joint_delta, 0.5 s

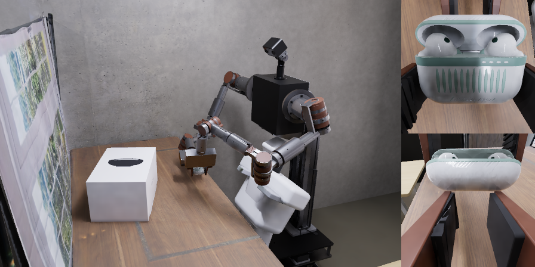R joints -62 91 67 -70 75 51 -69, 484 116 112, 15 95 -28, 99 -16 0, 21. L joints 19 65 -25 -83 -84 84 34, 494 174 128, -6 -38 -92, -99 16 0, 61. Camera 1037 1672 915, -33 -88 -34, -94 35 0

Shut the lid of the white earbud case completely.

R506502500501498503507499 L496506501493502500489488
